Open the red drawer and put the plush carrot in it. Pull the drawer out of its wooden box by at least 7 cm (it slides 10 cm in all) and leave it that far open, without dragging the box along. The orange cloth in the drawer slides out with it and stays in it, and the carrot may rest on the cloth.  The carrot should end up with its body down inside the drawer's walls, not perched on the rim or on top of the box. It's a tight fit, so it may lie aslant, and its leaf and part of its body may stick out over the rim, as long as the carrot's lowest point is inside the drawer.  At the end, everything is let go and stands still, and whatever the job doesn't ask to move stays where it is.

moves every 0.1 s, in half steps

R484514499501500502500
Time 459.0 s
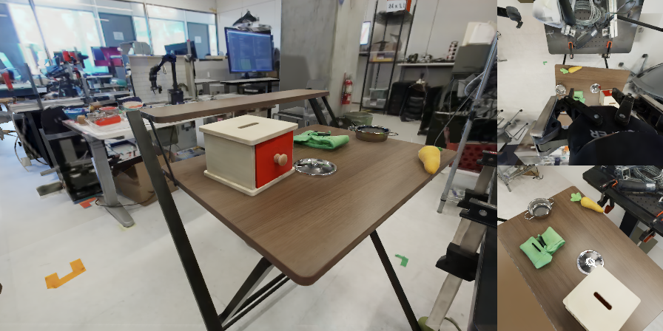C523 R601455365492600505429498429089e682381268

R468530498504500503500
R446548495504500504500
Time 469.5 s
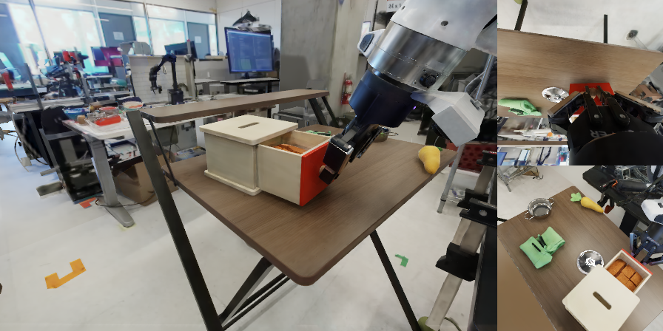C523 R533547348470591530431501427023e603404293

R496500502500500500537
R496500502500500500537
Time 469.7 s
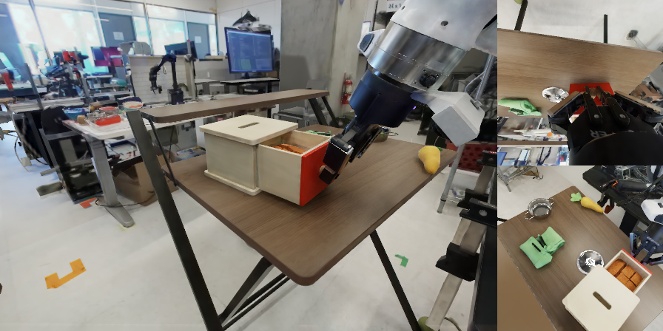C523 R533547348470591530431501428028e603404294

R496500502500500500537
R494498496499498503528
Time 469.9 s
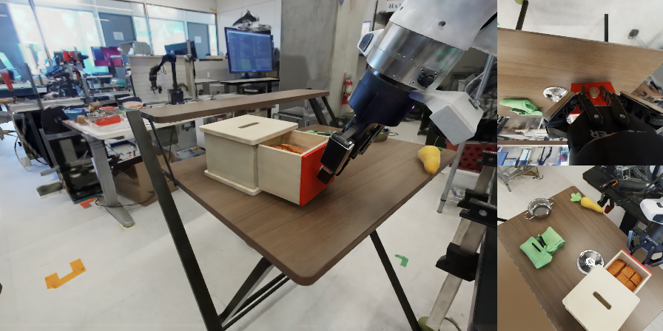C523 R533547349470591530431501428046e603404294

R495500494498498501519
R494500492498498501510
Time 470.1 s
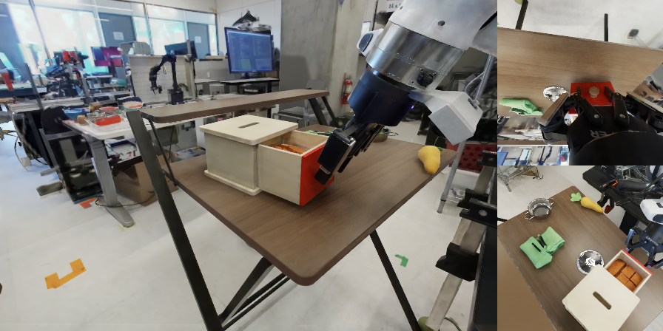C523 R533547349470591530431501428060e603404294

R496500493
hold
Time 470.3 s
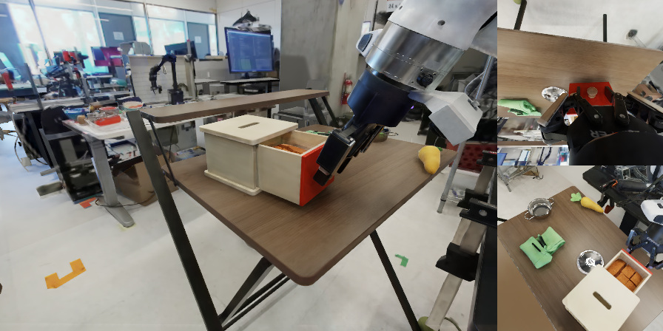C523 R533547348470591529431500428061e603404294

hold
hold
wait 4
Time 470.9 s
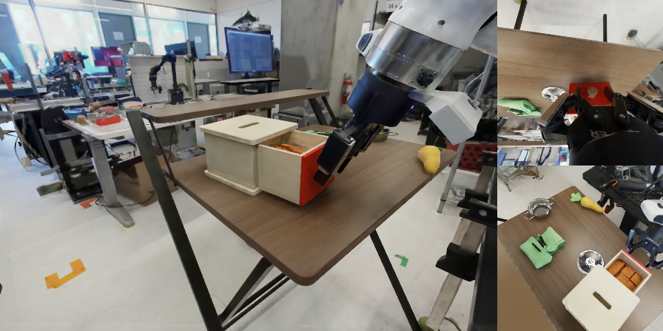C523 R533547348470591529431500427061e603404294

R507478492499506498500
R515458486496514497500
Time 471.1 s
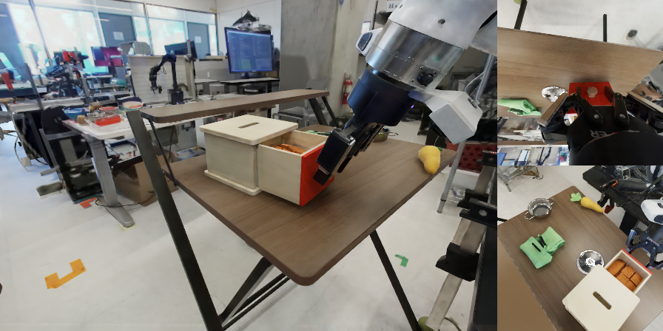C523 R533546348470591530431501428061e604403295

R539440489493528495500
R561428492489540492500
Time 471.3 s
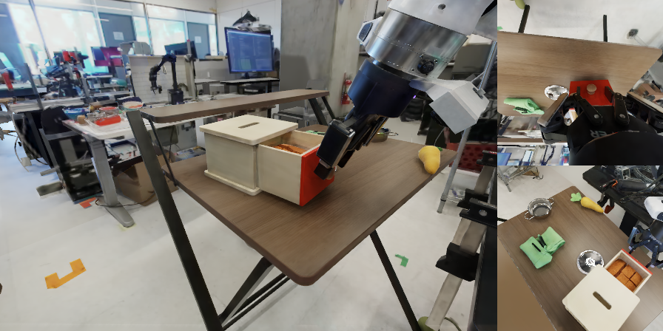C523 R534542348473591530427502432061e608399297

R585444509488548493500
R598466523485552492500
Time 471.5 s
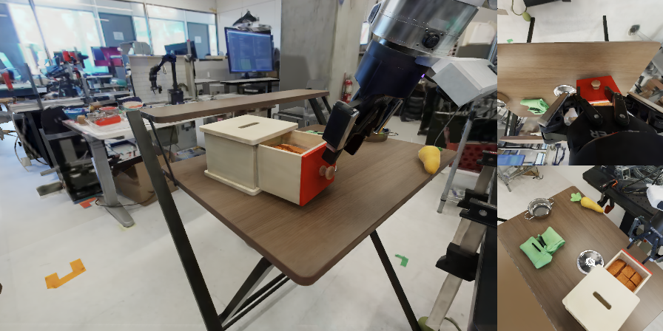C523 R538537350478592531420501440061e615394299

R588490519486542494500
R588508524486540494500
